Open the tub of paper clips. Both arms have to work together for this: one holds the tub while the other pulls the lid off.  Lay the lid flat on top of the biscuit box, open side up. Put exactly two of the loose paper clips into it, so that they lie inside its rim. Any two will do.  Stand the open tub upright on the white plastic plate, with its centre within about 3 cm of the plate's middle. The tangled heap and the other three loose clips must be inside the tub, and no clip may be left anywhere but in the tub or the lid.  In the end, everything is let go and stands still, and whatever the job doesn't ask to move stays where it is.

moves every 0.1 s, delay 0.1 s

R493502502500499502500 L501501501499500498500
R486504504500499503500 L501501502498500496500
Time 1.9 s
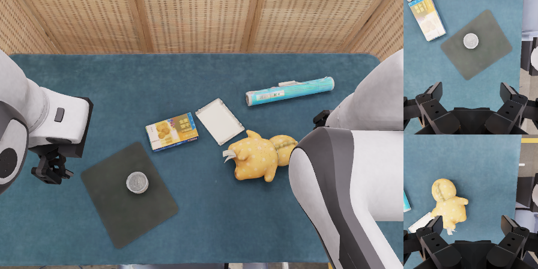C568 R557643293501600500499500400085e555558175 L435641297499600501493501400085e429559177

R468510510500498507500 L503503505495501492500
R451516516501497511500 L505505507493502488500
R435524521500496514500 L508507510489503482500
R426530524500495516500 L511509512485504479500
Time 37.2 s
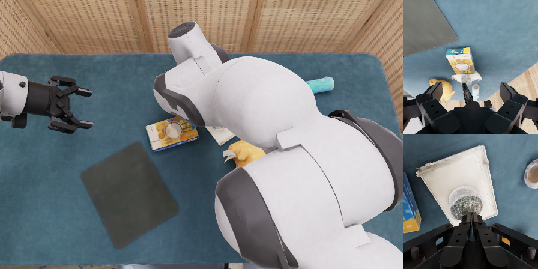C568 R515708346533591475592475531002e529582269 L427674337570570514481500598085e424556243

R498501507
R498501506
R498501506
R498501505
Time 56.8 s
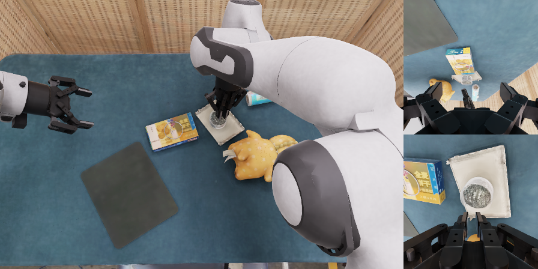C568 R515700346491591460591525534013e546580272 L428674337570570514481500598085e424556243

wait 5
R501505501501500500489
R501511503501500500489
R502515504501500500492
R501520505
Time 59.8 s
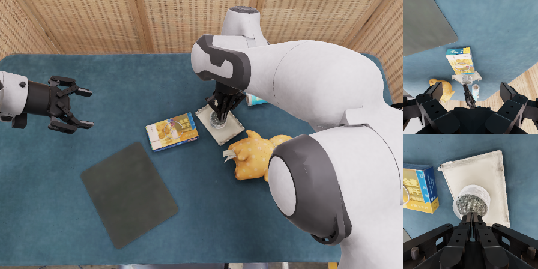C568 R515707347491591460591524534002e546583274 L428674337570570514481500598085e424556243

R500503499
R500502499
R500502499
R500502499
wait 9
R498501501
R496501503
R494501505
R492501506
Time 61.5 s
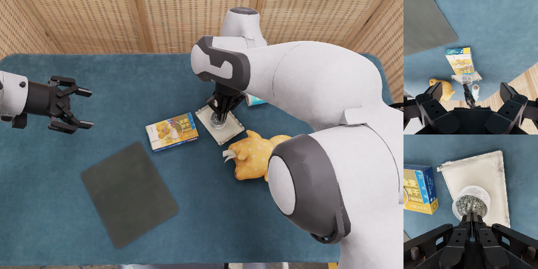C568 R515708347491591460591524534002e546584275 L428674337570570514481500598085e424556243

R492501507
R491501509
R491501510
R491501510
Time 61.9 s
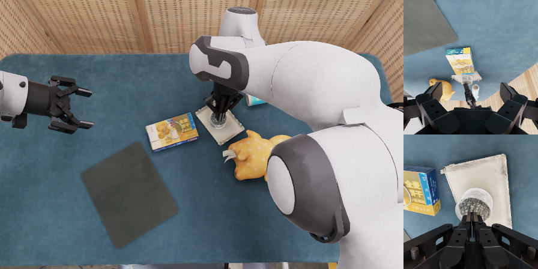C568 R513708348490591461590525535002e546584275 L428674337570570514481500598085e424556243

R492501509
R494501507
R496501505
R497501504498502498498
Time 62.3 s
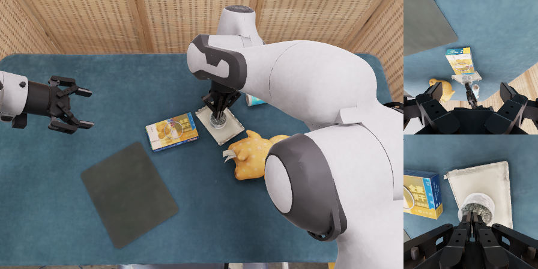C568 R512708349490592461590525536002e545585276 L428674337570570514481500598085e424556243

R497501504498502498498
R498501503
R498501502
R499501502
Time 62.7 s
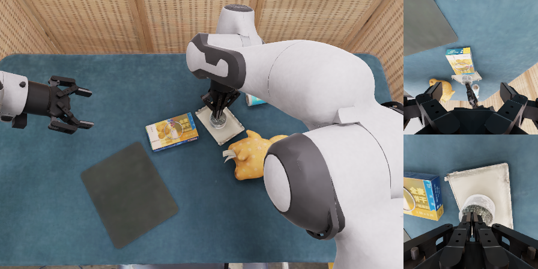C568 R511708350490592461590525535002e545585276 L428674337570570514481500598085e424556243

R499501501
R499498501
R500494501
R500492500
R500490500
R501491501500502492498
R501492502502505486498
R501492503505507479498
R502493504507508475498
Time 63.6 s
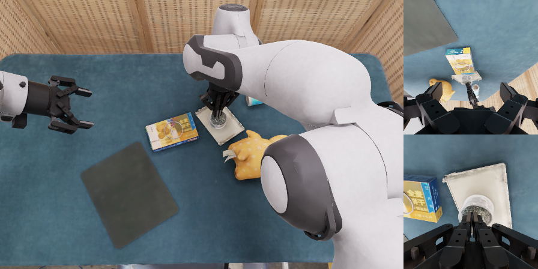C568 R511708350495593462593518533002e543586276 L428674337570570514481500598085e424556243

R503492504505506482498
R503492504504504490498
R506492504502503496498
R508492504501503498498
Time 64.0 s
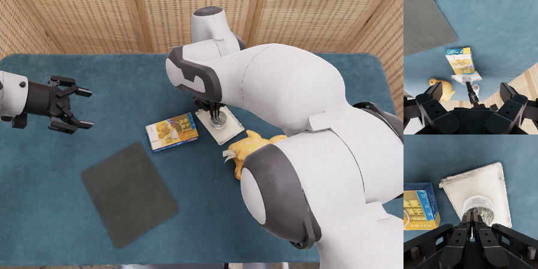C568 R510708350509594466595502530002e538586274 L428674337570570514481500598085e424556243

R508492504501502498498
R506492503
R504492502
R501492500
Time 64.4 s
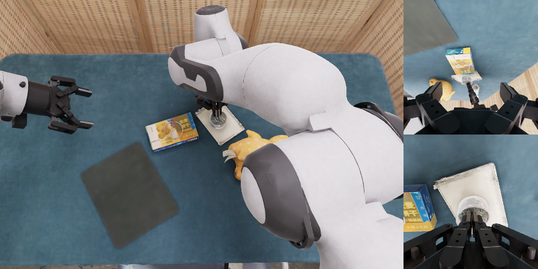C568 R512708351510594467596500528002e538585274 L428674337570570514481500598085e424556243

R499493499
R499494498
R499496497
R501498497
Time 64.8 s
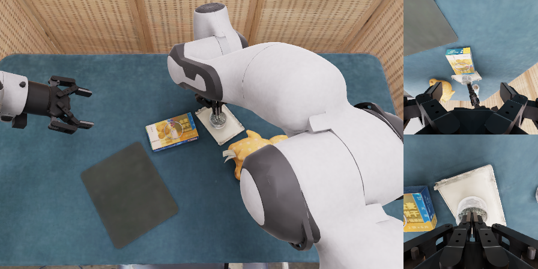C568 R511706352510594468596499528002e537585274 L428674337570570514481500598085e424556243

R502499496
R502500497
R501500498
hold
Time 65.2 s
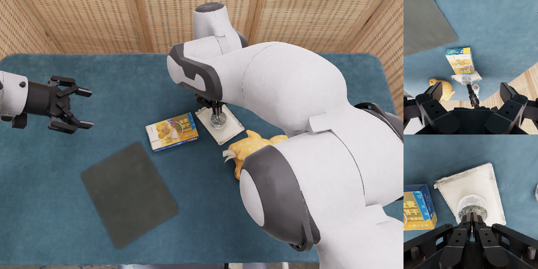C568 R512706351510594467596499528002e537585274 L428674337570570514481500598085e424556243

hold
hold
R500500499500500501514
R500500499500500501510
R500500499500500501507
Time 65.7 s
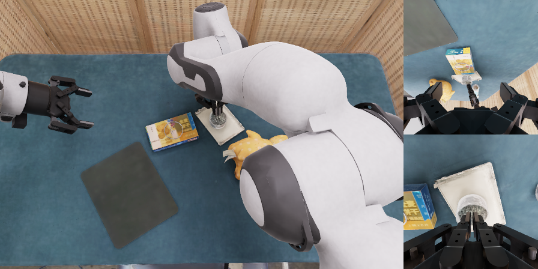C568 R512706351510594467596499528014e537585274 L428674337570570514481500598085e424556243

hold
hold
hold
hold
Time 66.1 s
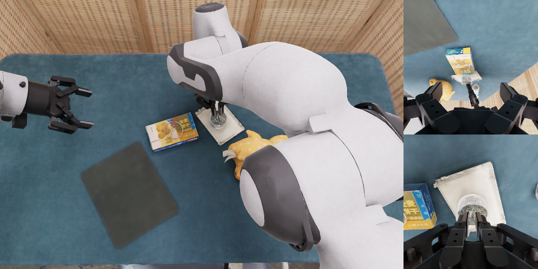C568 R512706351511594467596499528012e537585274 L428674337570570514481500598085e424556243

hold
hold
hold
R498501501
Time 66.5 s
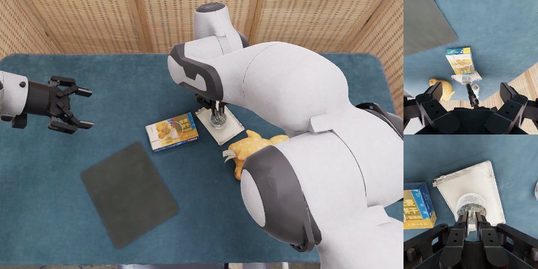C568 R512706351510594467596499528012e538584274 L428674337570570514481500598085e424556243

R498501501
R498501501
R498501501
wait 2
R501501501500503500500
R503501501500505500500
R504501502500506500500
R504501502500506500500
R503501501500505499500
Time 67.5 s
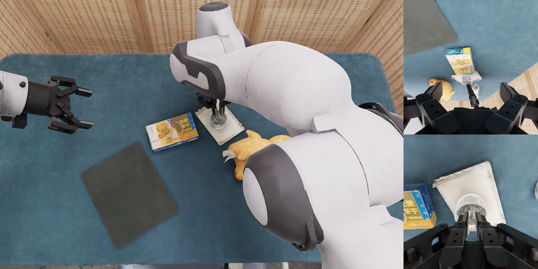C568 R513706351508594466597501526012e538584274 L428674337570570514481500598085e424556243

R501501501501504499500
R499501500501503499500
hold
hold
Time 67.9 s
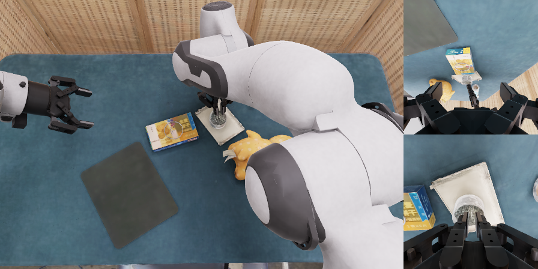C568 R513706352507594467597501524012e539584274 L428674337570570514481500598085e424556243

hold
hold
hold
hold
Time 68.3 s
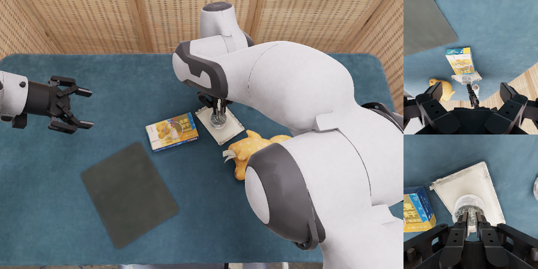C568 R513706352507594467598500522012e539584274 L428674337570570514481500598085e424556243

hold
hold
hold
hold
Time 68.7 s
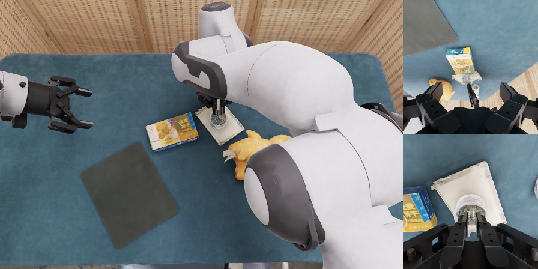C568 R513706351507594467598500522012e539584274 L428674337570570514481500598085e424556243

hold
R502502501
R501504501
R501505501
R500506501
R500507501
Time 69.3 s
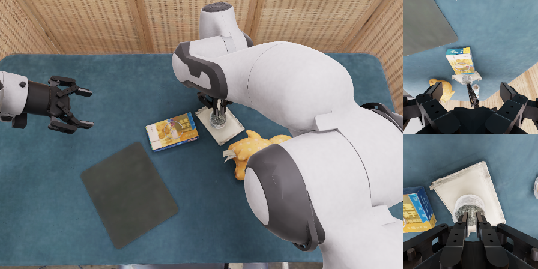C568 R513706351507594467598500522012e539584274 L428674337570570514481500598085e424556243

R500507501
R500508502
R499508502
R499507503
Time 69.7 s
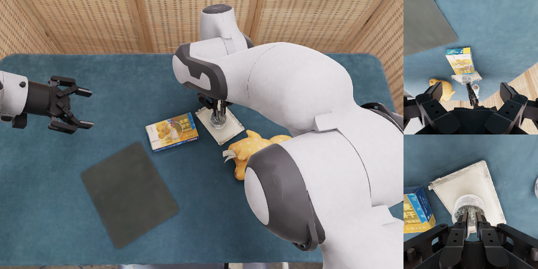C568 R513707351507594467598500522012e539584274 L428674337570570514481500598085e424556243

R499507503
R499506503
R499506503
R499506503
R499506503
R500505503
R500503504
R500502504
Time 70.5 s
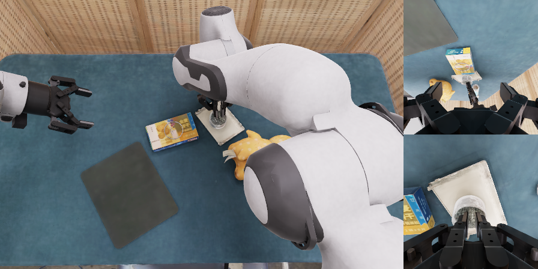C568 R513708351507594467598500522012e539585274 L428674337570570514481500598085e424556243

R499502504
R500502503
R500502502
hold
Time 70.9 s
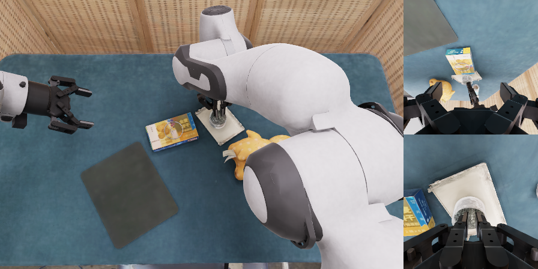C568 R513708351507594467598500522012e538585274 L428674337570570514481500598085e424556243

hold
hold
R500501499499500500494
R500501498499500500494
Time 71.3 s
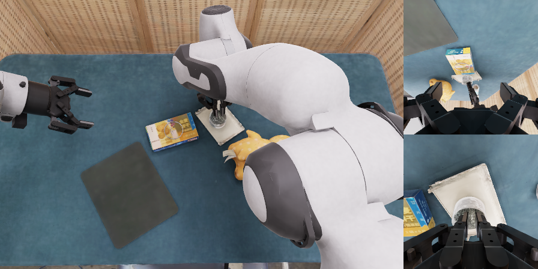C568 R513708352507594467598500522011e538585275 L428674337570570514481500598085e424556243

R501501498
R501501498
R501501498
R501501498
R501501498
R501501498
R501501498
R501501498
R501499497
R501497496
R501491495
R500485495
R494469493
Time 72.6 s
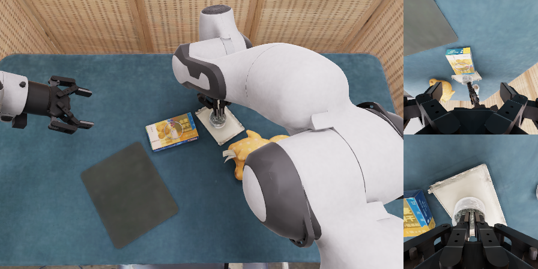C568 R513708352507594467598500522007e538585275 L428674337570570514481500598085e424556243

R488455491499499500500
R466453483500498500500
R447456475500498500500
R432467467500498499500
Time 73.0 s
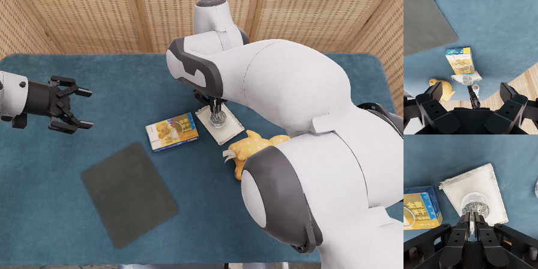C568 R508702352508594467597500524007e537584273 L428674337570570514481500598085e424556243

R427478463499498499500
R433493465499498499500
R442503469
R465514479
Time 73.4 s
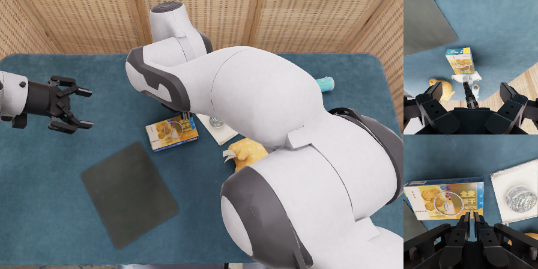C568 R485698343509594468596500528007e530582269 L428674337570570514481500598085e424556243

R482522489
R495522498
R500517501
R500507502
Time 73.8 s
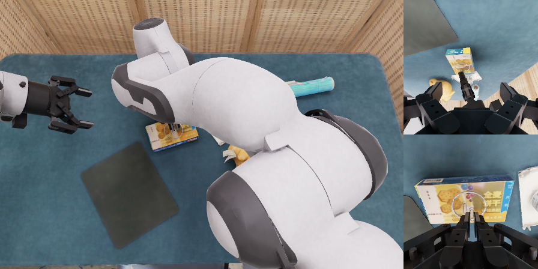C568 R479706338511594467596499528007e526585270 L428674337570570514481500598085e424556243

R499498502
R499493502
R499491501
R499491500
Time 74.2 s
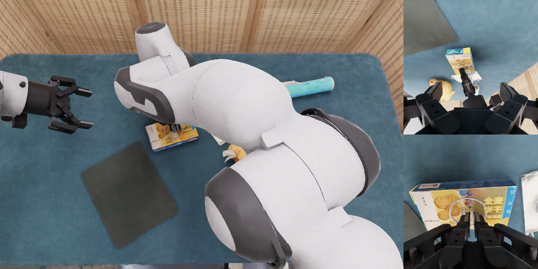C568 R479708339510594467596500528007e526587271 L428674337570570514481500598085e424556243

R500492499
R500493498
R501494497
R502495497
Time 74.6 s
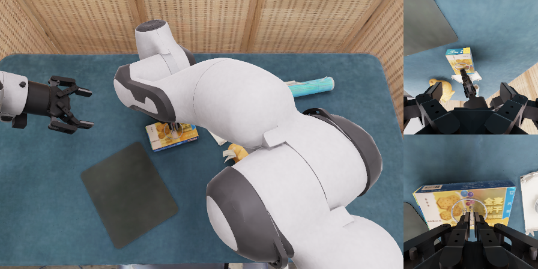C568 R478707339509594467596500527007e527587271 L428674337570570514481500598085e424556243

R503497496
R503499496
R504501496
R503501497
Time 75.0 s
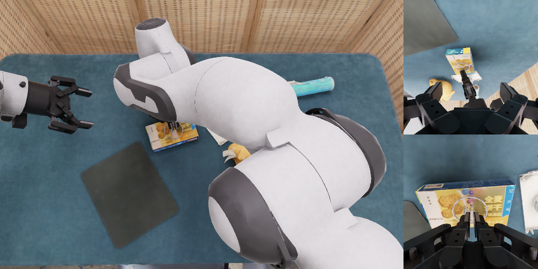C568 R478706339509594467596500526007e527586271 L428674337570570514481500598085e424556243

R502501499
hold
hold
hold
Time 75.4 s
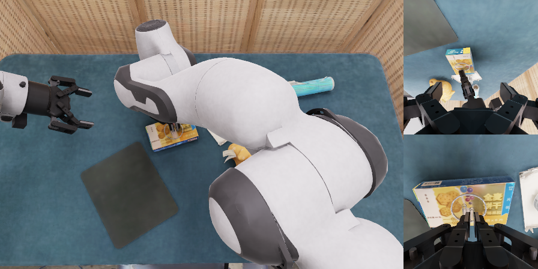C568 R479706338509594467596500527007e527586271 L428674337570570514481500598085e424556243

hold
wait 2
R500500500500499500540
R500499500500499500540
R500497500500500500540
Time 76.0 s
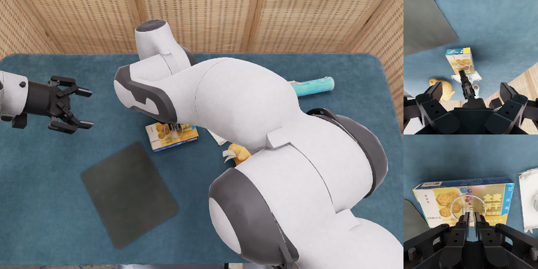C568 R479706338510594467596500527014e527586271 L428674337570570514481500598085e424556243

R500494500500500500540
R500488500499500500540
R500483500499500500540
R501471499499500500540
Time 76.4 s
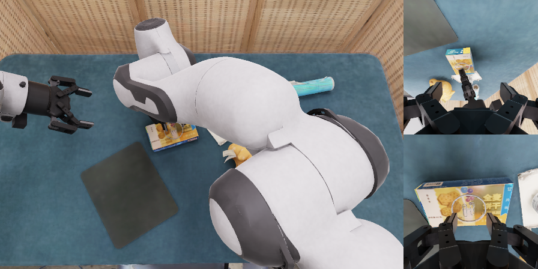C568 R478704339509594468596500527053e528584270 L428674337570570514481500598085e424556243

R501460497498500500532
R502460496498500499524
R501465496498500499515
R501478496498500499506
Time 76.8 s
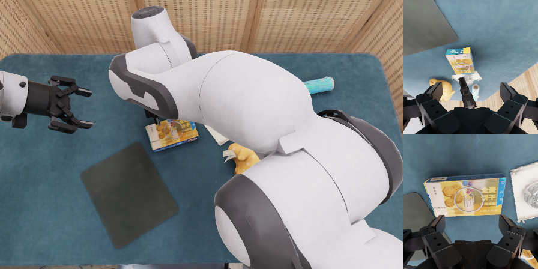C568 R478695340509595469596500527082e529581268 L428674337570570514481500598085e424556243

R501490496
R501497496
R501500496
R501500496
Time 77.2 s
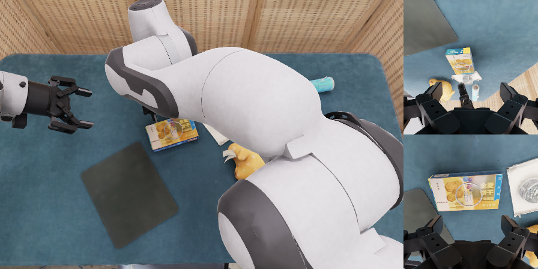C568 R478691339509595469596499527085e529579266 L428674337570570514481500598085e424556243

R500500498
R499500499
hold
R498500502
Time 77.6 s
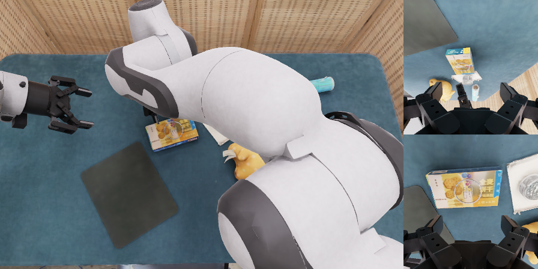C568 R479691338510594468596499528085e529579266 L428674337570570514481500598085e424556243

R498500502
R498500502
R498501502
R498501502
R498501502
R498502501
R498502500
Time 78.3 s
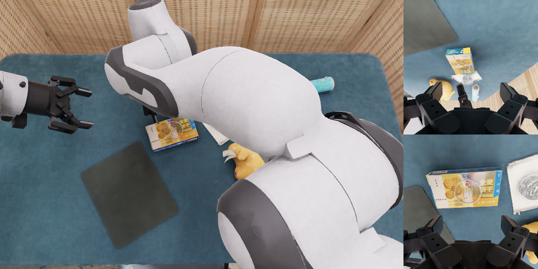C568 R479691339510594467596499528085e529579266 L428674337570570514481500598085e424556243

R499501500
hold
hold
hold
